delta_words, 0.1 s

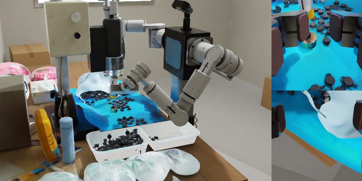R -152 540 2178, 0 100 -3, -88 1 47, 101. L -101 668 1768, -16 46 87, 99 6 16, 39. Camera 831, 0 34 94, 100 0 0

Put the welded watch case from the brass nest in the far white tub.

R right 0 tipaway 0 L left 25 down 50 away 28 tipaway 7 ccw 2 tipleft 1 open 7
